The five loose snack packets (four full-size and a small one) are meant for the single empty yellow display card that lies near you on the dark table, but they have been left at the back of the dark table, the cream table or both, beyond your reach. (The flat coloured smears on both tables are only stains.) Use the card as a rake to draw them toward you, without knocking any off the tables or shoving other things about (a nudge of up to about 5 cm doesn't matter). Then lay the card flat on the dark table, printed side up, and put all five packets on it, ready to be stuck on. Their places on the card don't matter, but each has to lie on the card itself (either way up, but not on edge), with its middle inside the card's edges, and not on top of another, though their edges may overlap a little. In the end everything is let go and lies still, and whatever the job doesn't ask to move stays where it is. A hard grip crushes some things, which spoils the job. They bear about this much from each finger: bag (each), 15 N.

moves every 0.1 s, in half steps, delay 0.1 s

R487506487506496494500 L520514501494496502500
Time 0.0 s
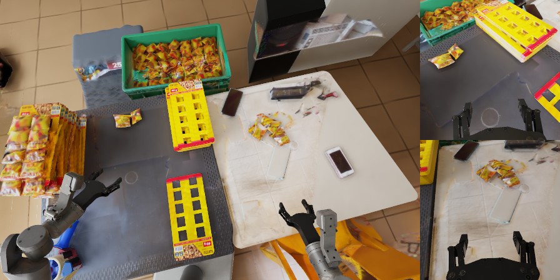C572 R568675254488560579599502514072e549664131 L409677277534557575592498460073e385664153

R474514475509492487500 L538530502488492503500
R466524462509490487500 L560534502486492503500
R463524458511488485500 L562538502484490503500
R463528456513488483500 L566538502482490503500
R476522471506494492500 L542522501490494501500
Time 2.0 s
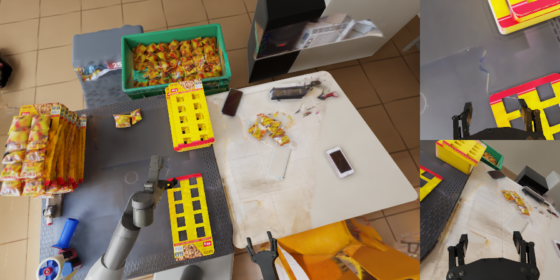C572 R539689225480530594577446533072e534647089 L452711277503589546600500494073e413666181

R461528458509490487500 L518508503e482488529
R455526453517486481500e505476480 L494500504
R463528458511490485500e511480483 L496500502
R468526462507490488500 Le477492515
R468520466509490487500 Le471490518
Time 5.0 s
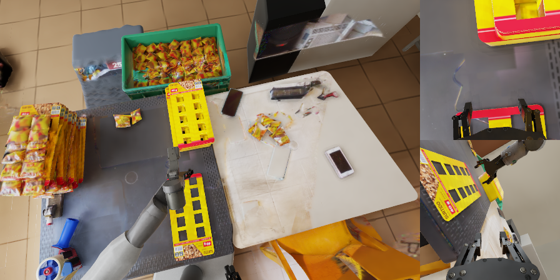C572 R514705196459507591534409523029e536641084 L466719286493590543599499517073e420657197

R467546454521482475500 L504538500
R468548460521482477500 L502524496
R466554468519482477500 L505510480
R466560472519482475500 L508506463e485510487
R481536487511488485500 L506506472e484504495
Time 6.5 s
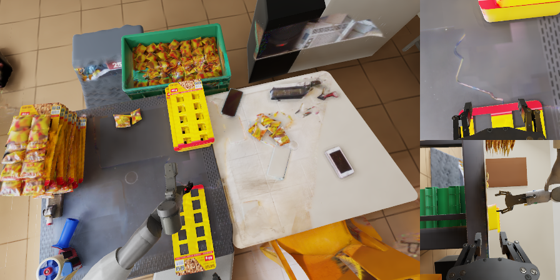C572 R502725183439500579500400500029e544652097 L465714272499588548599494513073e409663187

Re516496503 L456450495513514487500
L456456497513512489500
L458456495513512489500
L456452495515514487500
L456456497513512489500
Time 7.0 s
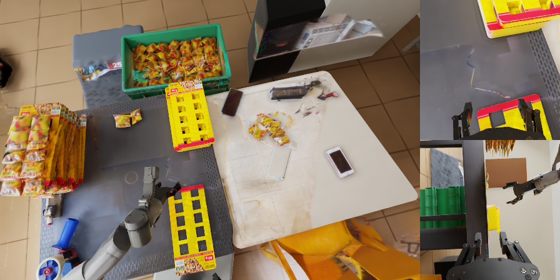C572 R502724183439500579500400500029e546652097 L456701271515581557598482500073e391661180

L458462495511510489500
L464464496509510489500
L466470496508508494500
L474474496508508496500
Re512498503 L482484497506506496500
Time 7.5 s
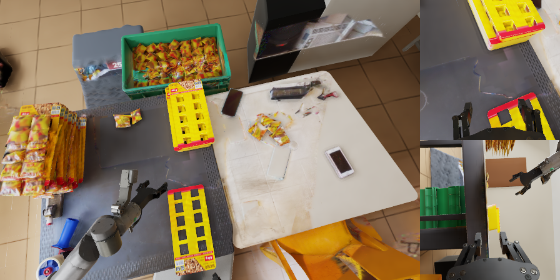C572 R502724183439500579500400500029e546652097 L447691271528573563596473488073e375656173

Re514498503 L482488499504504496500
L484488499504502496500
L486488499504502498500
L490490497
L490492499502502498500
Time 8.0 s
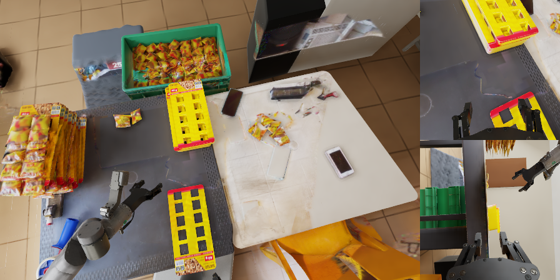C572 R502725183439500579500400500029e547652098 L444688270532570564594471484073e370652170

L492492498502504496500
L490492499504502498500
L492494498e497500490
hold
hold
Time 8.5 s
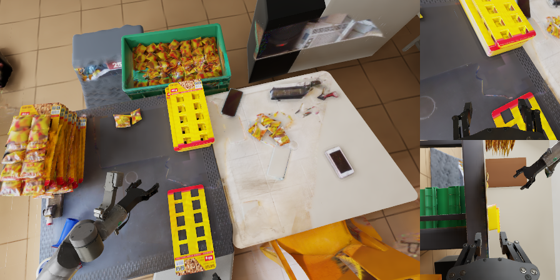C572 R502724183439500579500400500029e548652098 L442686270534567565594470482073e367650168

hold
hold
R489500513
R479500525500502500500
R470496536
R468496540500502502500
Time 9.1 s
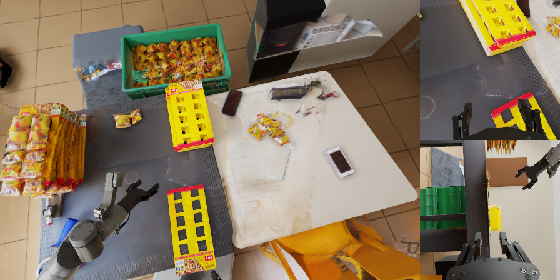C572 R500725186439501579499400501029e547653099 L442686270534567565594470482073e367651168

R470496540
R472496536502502502500
R481496521
R490498507500502500470
R496500500500500500470
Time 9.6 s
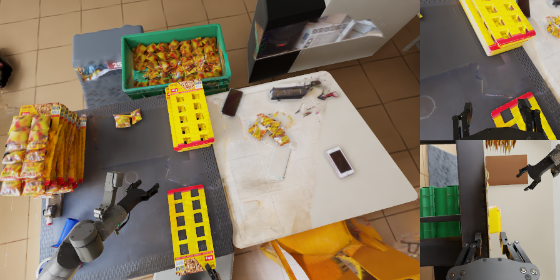C572 R494725194440500580500400500023e543655101 L442686270534567565594470482073e367651168

R496498498500500500484e506498502
hold
hold
hold
R500484500
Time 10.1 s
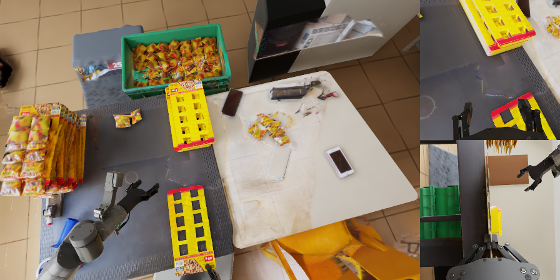C572 R494725194440501580500400500002e544655101 L442686270534567565594470482073e367651168

R500470500
R502464498
R502462498
R502478498
R500494496
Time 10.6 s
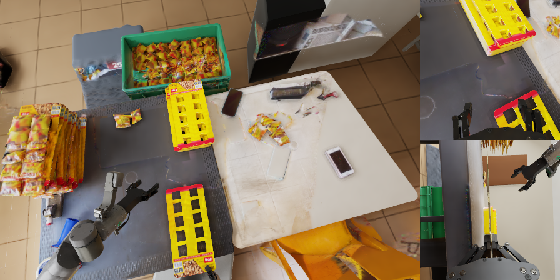C572 R494718195440500580500400500002e546651097 L442686270534567565594470482073e367651168

hold
hold
R517486509496502500498
R533472518492506500498
R556450533488508499498
R569436540482510497498
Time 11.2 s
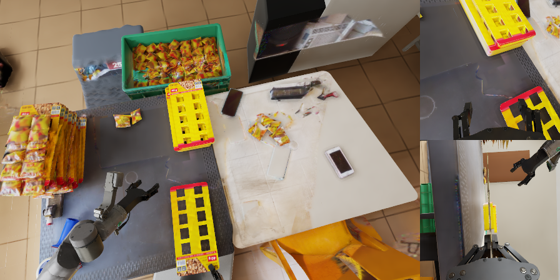C572 R499713198443504582500400505002e548648094 L442686270534567565594470482073e367651168

R575428544484510497498
R571428544484510499499
R571432550484510497499
R569432554484510497499e536472496
R557444551486508499499e534482506
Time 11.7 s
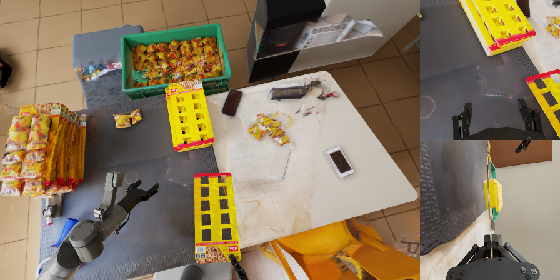C572 R518697210452520585500403523002e554639088 L442686270534567565594470482073e367651168

R545456545490504499499
R541462546492504498499
R526472532
R524474535496504498499
R533474546490506501499
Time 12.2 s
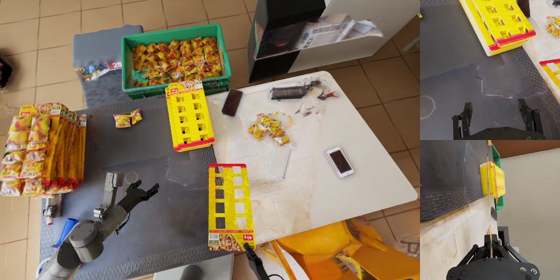C572 R528688220456528585500405532002e561638091 L442686270534567565594470482073e367651168

R540464558492504500499
R524476537
R524476537498502498499
R531476546492504500499
R540464560492506498499
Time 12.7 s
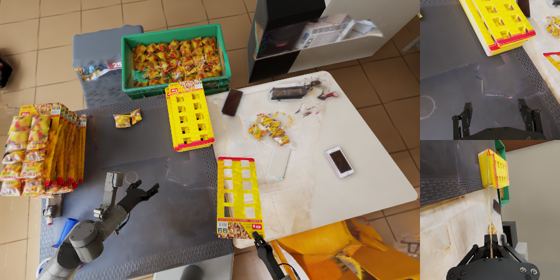C572 R536683230459535584502408539002e566640097 L442686270534567565594470482073e367651168

R524476539
R524476539498502500499
R533476548492504502499
R540468560492506498499
R524476539
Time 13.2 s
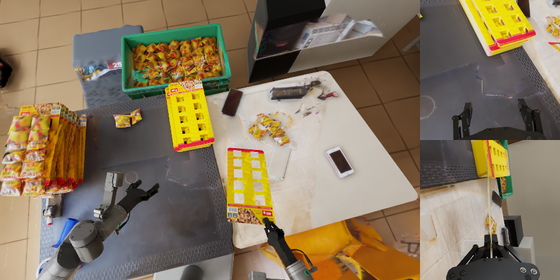C572 R545677242462541583504411546002e572643107 L442686270534567565594470482073e367651168

R520478539496502500499
R529480548490504503499
R536470562492504500499
R520480541
R521480543496502500499
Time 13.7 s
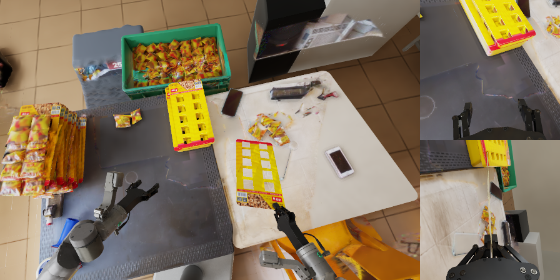C572 R551672252464546581506414551002e578644119 L442686270534567565594470482073e367651168

R525482553490504501499
R532472566492506500498
R517480543
R517482545494502500499
R521486557490504501498
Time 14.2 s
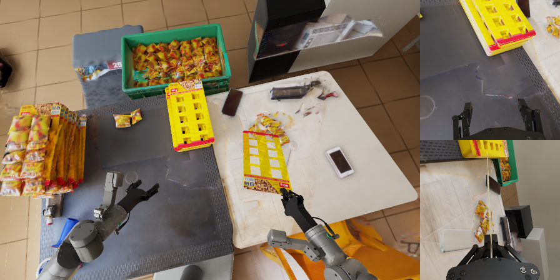C572 R557668265466551579508418557002e581644133 L442686270534567565594470482073e367651168

R528472570492506500498
R515480543
R513480545496502502498
R517486557492504502499
R522476571492506504498
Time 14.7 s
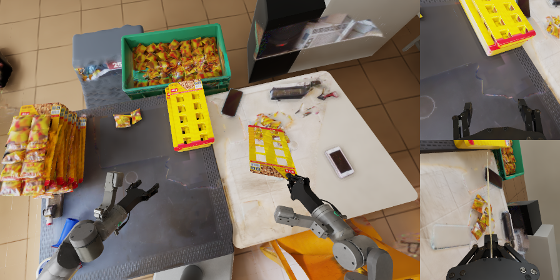C572 R562665276469557576510422562002e582643147 L442686270534567565594470482073e367651168

R513482545494504502499
R513482545496502502499
R519484557492504502498
R522476569490506503498
R513480545
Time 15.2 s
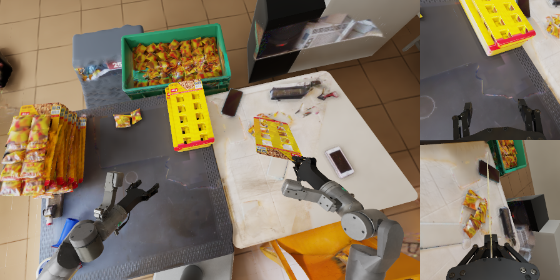C572 R568662290471561573514427567002e580640164 L442686270534567565594470482073e367651168

R511488545496502502499
R513500551492504502499
R509494554492504502499
R509490544494502502499
R506492530
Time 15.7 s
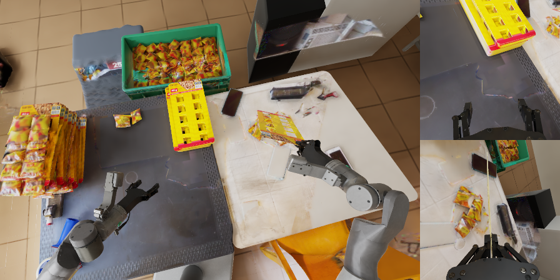C572 R572660303472566570518432571002e575632180 L442686270534567565594470482073e367651168

R503498524496502500499
R501504522494502500499e494472526
R499502520e495472524
R503500516498500500499
R501502514496502502499
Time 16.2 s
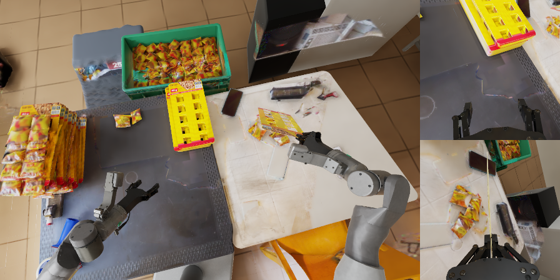C572 R573660309472568568519435573002e572626188 L442686270534567565594470482073e367651168

R501500514
R501500514
R501502514
R500500508498500500498
hold
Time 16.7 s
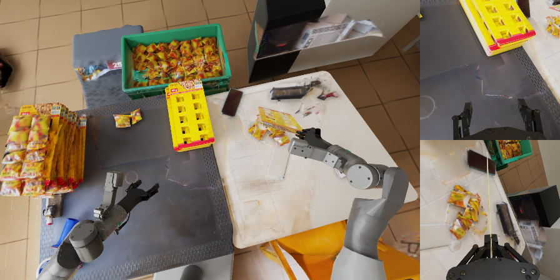C572 R574661312473569567520436574002e570623192 L442686270534567565594470482073e367651168

hold
hold
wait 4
R498520502
R496540504
R496546498
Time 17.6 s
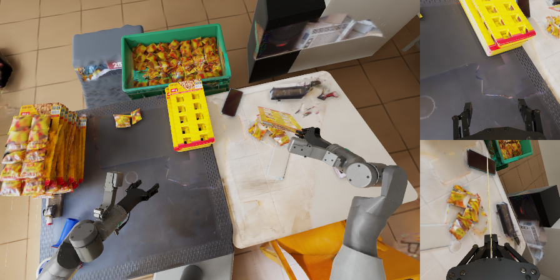C572 R574662313472569567520436574002e570622192 L442686270534567565594470482073e367651168

R498544492
R497520478494500500498
R492500466492500502498
R491488450490500503498
R490490436488500503499
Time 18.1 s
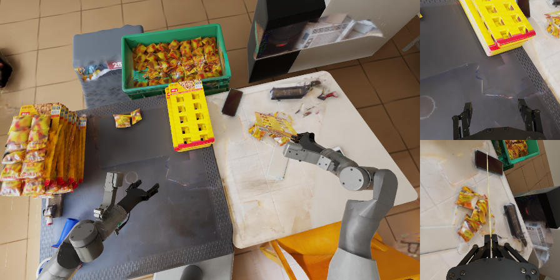C572 R571666308471571564521439577002e571626189 L442686270534567565594470482073e367651168

R488492429490500501499
R488496427492500500499
R493500454
R493500452494500500499e534496458
R486496437492500500499e543492443
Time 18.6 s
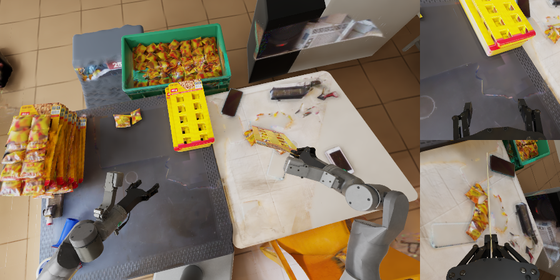C572 R568663295470574560522444580002e577632179 L442686270534567565594470482073e367651168

R499504452494500496499
R493502452496498498499
R486498437494500500499
R493500454e532480460
R491500454494500500499e534472460
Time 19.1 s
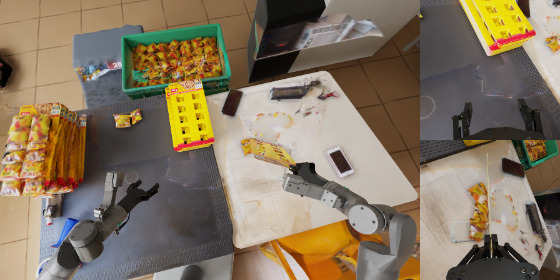C572 R564661282469577556523448583002e584631167 L442686270534567565594470482073e367651168

R490498436492500498499
R493500454
R491498452492500500499
R488494437490500503499e529462454
R493498454494500500499e526460464
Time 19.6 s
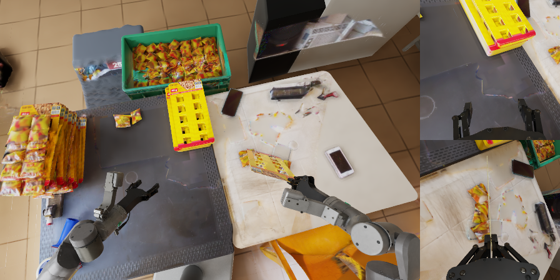C572 R561660271468579553523453585002e590626159 L442686270534567565594470482073e367651168

R497500454492500498499
R486494437488500501499
R493498454492500498499
R493498454492500500499
R486496437490500503499e519448457
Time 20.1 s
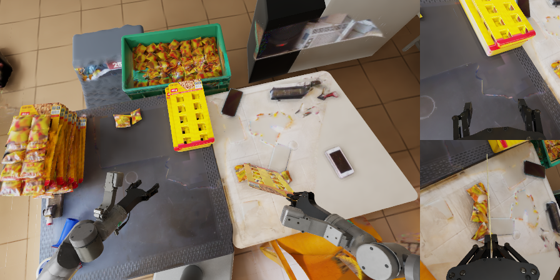C572 R558657257467582547524459588002e596618149 L442686270534567565594470482073e367651168

R493498452492500500499e516452467
R497502458492500496499
R491498450492500500499
R496476472
R508458504500500498499
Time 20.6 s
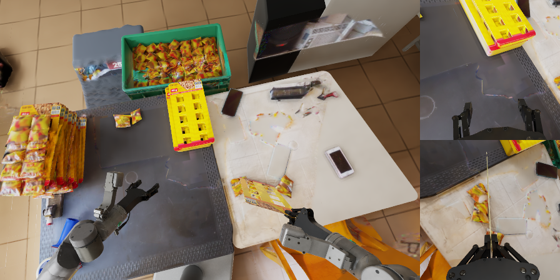C572 R555655245465584541524466591002e599609142 L442686270534567565594470482073e367651168

R505436518
R503430512
R500454508
R500482506e502486502
Re502486498
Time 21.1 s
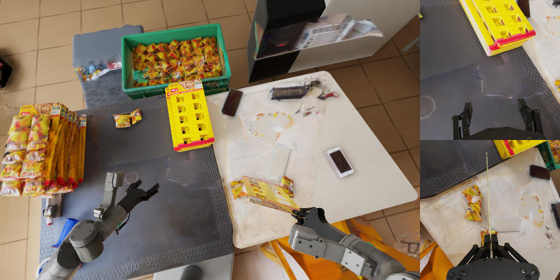C572 R555643247465584542524465590002e598608144 L442686270534567565594470482073e367651168

R506500500
R504500500
hold
hold
hold
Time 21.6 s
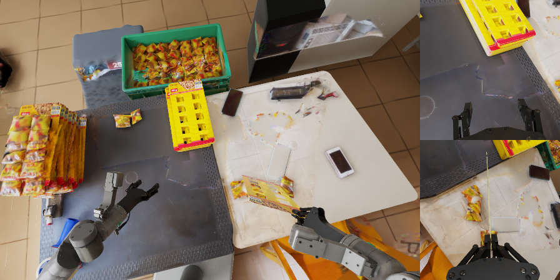C572 R555643247465584542524465590002e599607144 L442686270534567565594470482073e367651168

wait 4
R478494505506498498498 L502492500497498490460
R459490511512496495498 L506486498495494482460
R439486512516494497498 L502482498495490482473
R429484512520494497498 L502482494495492482493
R430486510520494497498 L502482496495492482500
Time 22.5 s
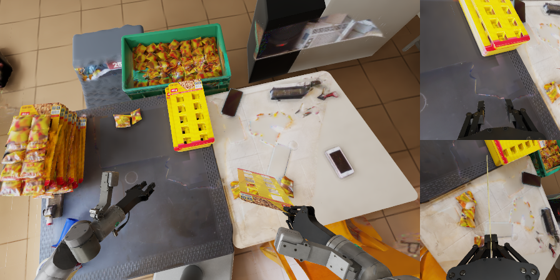C572 R547641249467580549522456587002e598608145 L443683269539566564590459487033e368651166

R430486510518494497498 L502482496495492482500
R429486512518494495498 L502480494495492480500
R427484512518492497498e494514528 L500482494495490480500
R427490514520492497498e492518529 L502480494495490480500
R429496518522494495498 L502478492495490478500
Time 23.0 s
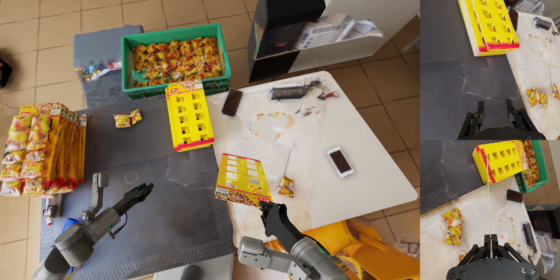C572 R530638253467572561516440579002e597613150 L444678268546561564582443496033e368653162

R427500514520494497498 L500478492495490478500
R429510518518494499498 L502480492495490478500
R429518522520492499498 L504478494495490478500
R433524520518492499498 L504478494493490478500
R437534518516494499498 L502478494493490476500
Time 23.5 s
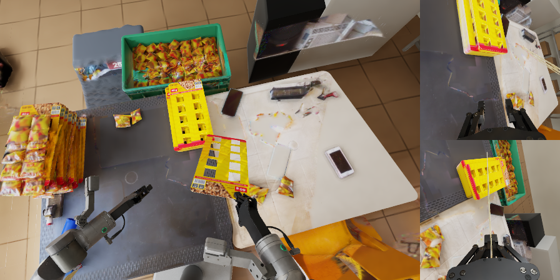C572 R514639259467560573510425566002e593621158 L445672266552555565569428506033e370655156

R439538522516496499498 L502478494495490476500
R441542522514494499498 L504480496495490478500e523516477
R441542524514494499498 L506480496495490476500e527518480
R441544524516496499498 L506478498493488476500
R443542521516494499498 L506480498493490478500
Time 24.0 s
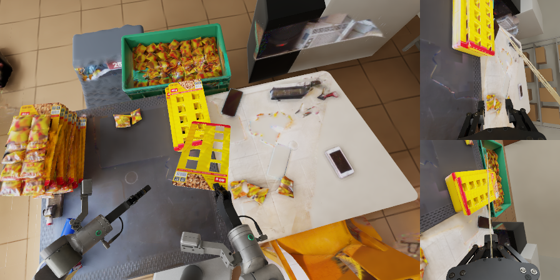C572 R500647266465547581506415552002e586631164 L446667264557547567551415516033e375658151

R443544521514494499498 L508480502495490478500
R445542525516496499498 L508482504495490478500
R445540521514496499498 L510484501495492478500
R467528510506498500498 L506490502497494486500
R473520510506498500498e476524503 L508490504495494486500
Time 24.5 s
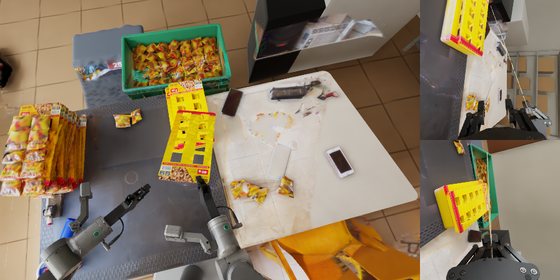C572 R487657272462536585503408540002e577640169 L449662264560540569533409524033e380661149

R473518514510498499498e474526504 L510486503495492482500
R473522510506498500498 L510486505497492484500
R482516507 L508490504497496488500
R490506503 L510490503495496486500
R496500502 L510488505495494484500
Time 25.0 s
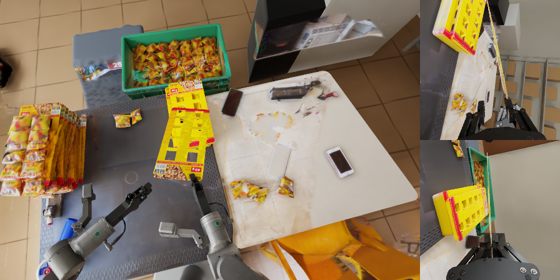C572 R482661275462532587502406535002e573644170 L451659265561535571519406529033e384663147

L510490505495494486500e536516496
R498498500 L508494506497496490500e534514496
R496496500 L506492508499494490500
R496496500 L506494508497494490500
L508494506495496488500
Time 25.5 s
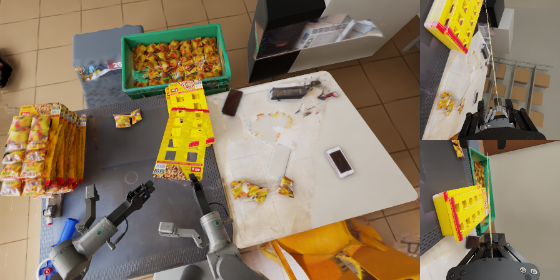C572 R482661275461532587502406535002e572644170 L453657267561530573507406532033e391666146

L508494504497496490500
L504498504
hold
hold
hold
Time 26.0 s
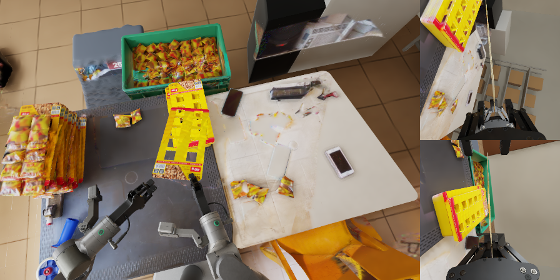C572 R481661275461532587502406535002e572644170 L454656267561528574502406534033e393667146

L509504513
L520508525
L524510529
L522508527
L517508523
L513506517
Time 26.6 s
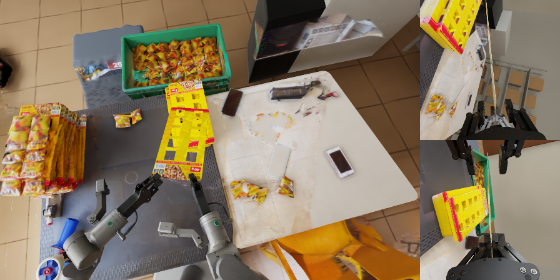C572 R481660275461532587502406535002e572644170 L458658273561528574502406534033e396668152

L511504513
L509504511
L509504511
L509504511
L509502511
